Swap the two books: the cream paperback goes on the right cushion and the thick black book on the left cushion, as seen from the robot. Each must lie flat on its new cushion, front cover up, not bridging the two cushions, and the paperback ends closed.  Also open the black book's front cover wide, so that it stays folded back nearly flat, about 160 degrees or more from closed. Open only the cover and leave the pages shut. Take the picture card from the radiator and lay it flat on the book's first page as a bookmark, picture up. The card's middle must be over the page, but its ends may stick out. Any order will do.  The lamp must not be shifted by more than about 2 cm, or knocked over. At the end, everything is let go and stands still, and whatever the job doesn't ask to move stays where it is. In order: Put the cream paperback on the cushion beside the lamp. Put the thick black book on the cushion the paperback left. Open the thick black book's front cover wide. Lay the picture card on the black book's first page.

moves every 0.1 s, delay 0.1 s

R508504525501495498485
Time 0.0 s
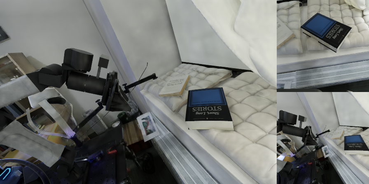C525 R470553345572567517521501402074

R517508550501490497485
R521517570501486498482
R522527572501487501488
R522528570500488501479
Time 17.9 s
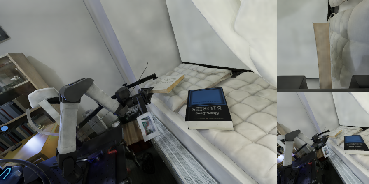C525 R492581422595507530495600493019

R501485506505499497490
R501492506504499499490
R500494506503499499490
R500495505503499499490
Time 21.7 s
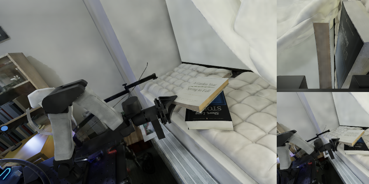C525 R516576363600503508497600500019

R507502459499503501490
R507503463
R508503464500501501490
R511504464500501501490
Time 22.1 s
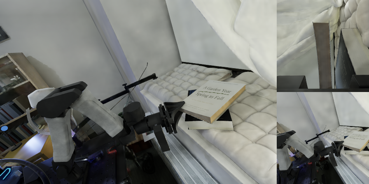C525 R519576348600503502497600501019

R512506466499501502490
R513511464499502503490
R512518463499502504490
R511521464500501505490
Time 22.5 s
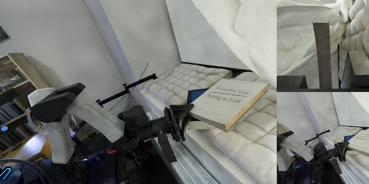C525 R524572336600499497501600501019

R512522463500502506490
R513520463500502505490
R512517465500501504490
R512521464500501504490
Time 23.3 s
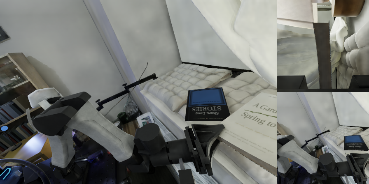C525 R532578312599501489499600501019

R501534500500498504490
R499534500500498504490
R499529499
R499527499
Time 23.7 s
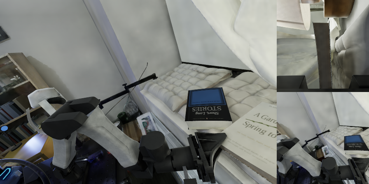C525 R532585313599502490498600501019

R499527498500499503490
R499526498500499504490
R499521498500499503490
R498519498
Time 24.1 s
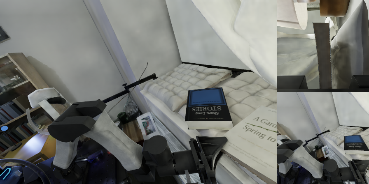C525 R532590313600503491497600502019

R498519498
R498522497
R498524497500500504490
R498522497500500504540
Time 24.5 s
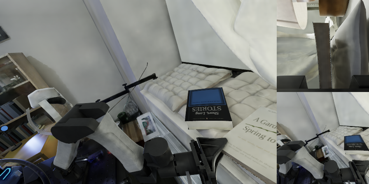C525 R532591313600502491498600501019

R498518497500500503540
R498516497500500503539
R496522498500500505517
R495525498501500507500
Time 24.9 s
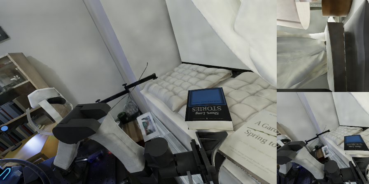C525 R533589313600499491501600501064

R495525498501500507500
R495524498501500506500
R495522498501500506500
R496517500500500505500
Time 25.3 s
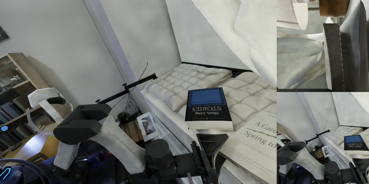C525 R533592312600500491500600501062

R496514501500500504500
R497512502500500503500
R497511502500500503500
R497508502
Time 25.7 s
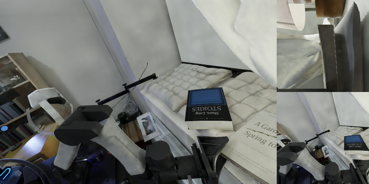C525 R532594312600503490497600502062

R498504501
hold
hold
hold
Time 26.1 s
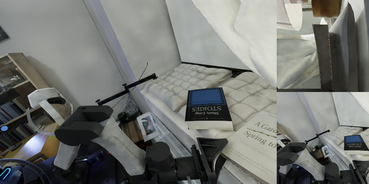C525 R532595312599504490496600502062

R487500502500500502500
R475500504500500503500
R466494505496499503500
R468475504492497499500
R475474505479493498500
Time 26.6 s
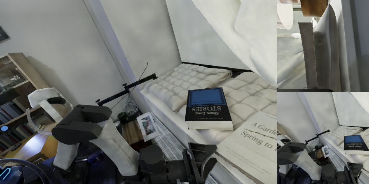C525 R521601314599514491486599501063

R484471505467489496500
R490466507455484495500
R491464509447481495500
R491465510442479495506
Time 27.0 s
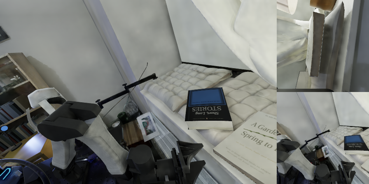C525 R514600317599516501485593466063

R491467511439477494506
R491470511438478493506
R491471511438478491500
R492473511439479489500
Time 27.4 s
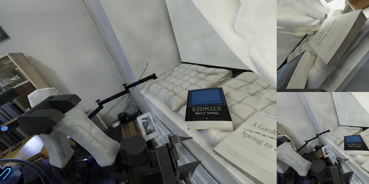C525 R510597319597522513497559419070

R494475515440478488500
R495477518440478485500
R496478517440478482500
R497480518440478479500
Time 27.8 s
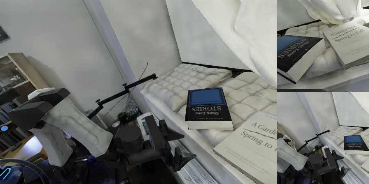C525 R506597324594525523522506403070

R499480518440477476500
R501480519441477473500
R502483520443476472500
R501492522444476473500
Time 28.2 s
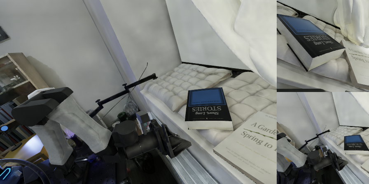C525 R506594329593517533537447424070

R499502524445476474500
R499503524448478474500
R501499523450479473500
R503496518456482473500
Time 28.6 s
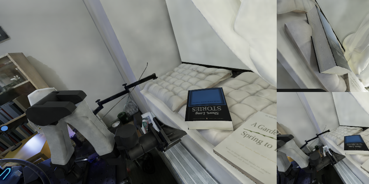C525 R505597334588516545532410470070

R505494515461485473500
R505491512474489481500
R506488508485493487500
R508482506492496490500
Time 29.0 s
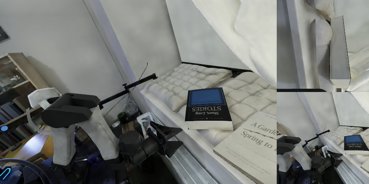C525 R505600336584516551518402501070

R508484504496498492500
R508485503498499493500
R508486503499499494500
R506489503499499496500
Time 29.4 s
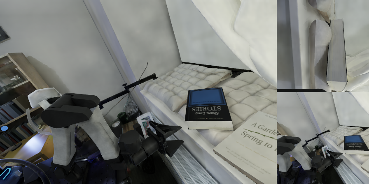C525 R506597336584514552513401504070

R503494503
R501496503
R501497503
R501497501
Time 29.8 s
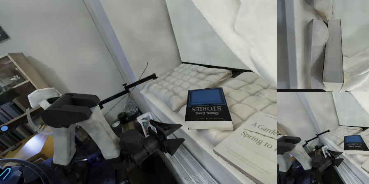C525 R507597337584513552512401505070

R501497500
R500498500
R500498500
R500498500
R500498500
R500498500
hold
R500498500
hold
R500498500
hold
R507495504502500498500
R513491508503500496500
R518492510502500497500
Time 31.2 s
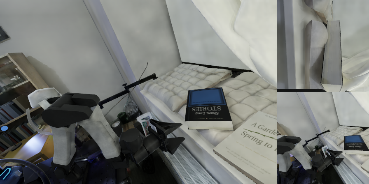C525 R508594339584510554508400505070

R519501509
R518509508502502503500
R518512507501503504500
R517517506501503505500
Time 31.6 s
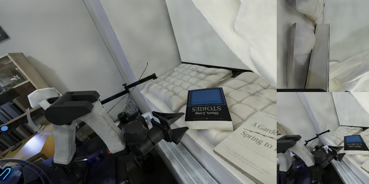C525 R514589344583506555504400504070

R516518504501503505500
R514517502501503504500
R509516500501503504500
R508517500501502504500
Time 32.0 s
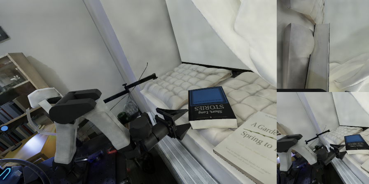C525 R518589346583506555504400504070

R508517501501502505500
R510517502501502505500
R510517503501502504500
R509517503501502504500
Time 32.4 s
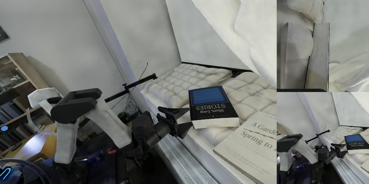C525 R521589347583506555504400504070

R506518501501502505460
R504518499500502505460
R503517498500502504460
R502517496500502504466
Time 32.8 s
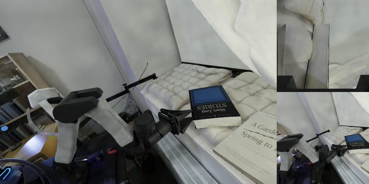C525 R522589348583506555505400504013

R502517496500502504487
R501520496500502505500
R500521496500502505500
R500520496500502505500
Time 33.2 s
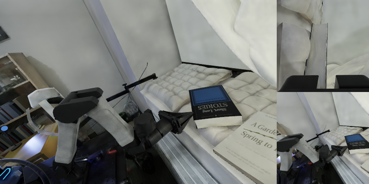C525 R523588349583505555503400504001

R498520496500502505500
R498519496501502505499
R497519496501502506499
R497518497501502506499
